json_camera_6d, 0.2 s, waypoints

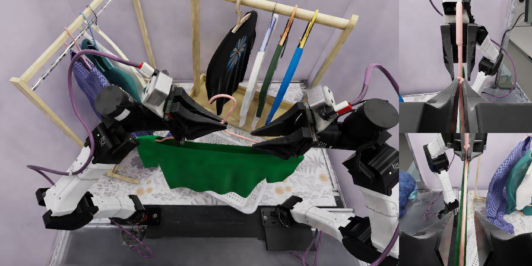R 127 12 480, -100 -7 0, 6 -86 51, 29. L 42 -20 443, 95 -5 -30, -12 85 -52, 5. Camera 961, -1 -52 -85
{"right": {"position": [0.127, 0.012, 0.480], "rotation": [0.039, -0.506, -0.862, 0.062, -0.859, 0.508], "gripper": 0.029}, "left": {"position": [0.042, -0.020, 0.443], "rotation": [-0.283, -0.528, -0.801, -0.119, 0.848, -0.517], "gripper": 0.005}}

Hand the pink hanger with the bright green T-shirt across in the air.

{"right": {"position": [0.126, 0.012, 0.481], "rotation": [0.023, -0.527, -0.849, 0.062, -0.847, 0.527], "gripper": 0.030}, "left": {"position": [0.027, -0.017, 0.440], "rotation": [-0.291, -0.516, -0.806, -0.133, 0.856, -0.500], "gripper": 0.000}}
